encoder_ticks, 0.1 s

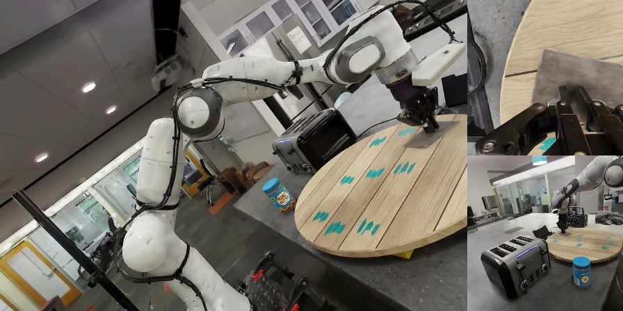R joints -9 48 -14 -73 16 120 -112, 714 -232 71, 2 5 -100, -99 10 -2, 15. Camera 112 -680 432, 27 95 -15, 72 -30 -62
1946,2596,1885,1218,2228,3414,774,15

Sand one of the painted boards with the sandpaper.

1952,2534,1876,1107,2218,3443,752,14
